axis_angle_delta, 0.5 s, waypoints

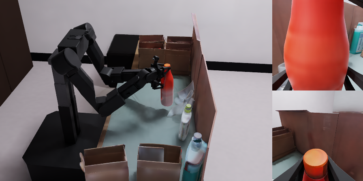R 572 26 301, 77 64 1, 64 -77 2, 39. L 577 25 175, 82 -57 5, -57 -82 -1, 80. Camera 542 -1551 1193, -9 82 -56, 99 10 0

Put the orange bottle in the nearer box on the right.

right position: -0.1 -0.8 11.1; rotation: 0.56 -0.82 -0.10 2.8; gripper: 0.0
left position: -4.4 2.9 -1.2; rotation: 0.24 0.94 -0.26 1.5; gripper: 10.0
